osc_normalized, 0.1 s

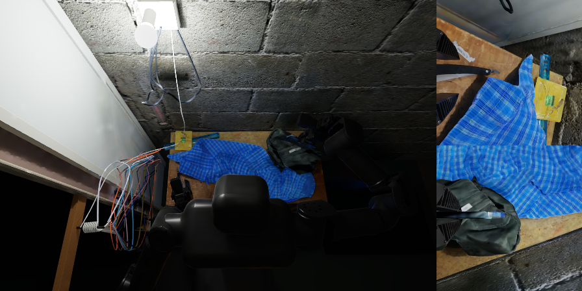R 409 -336 269, 13 27 -96, 96 -29 5, 9. L 253 261 52, 67 17 -72, 26 -97 1, 42. Camera -36 55 1306, 37 0 -93, -1 -100 -1

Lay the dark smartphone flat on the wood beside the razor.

[-0.019, 0.091, 0.001, 0.068, 0.013, -0.013, 1.00, -0.002, -0.029, 0.027, 0.002, -0.022, -0.028, 0.00]
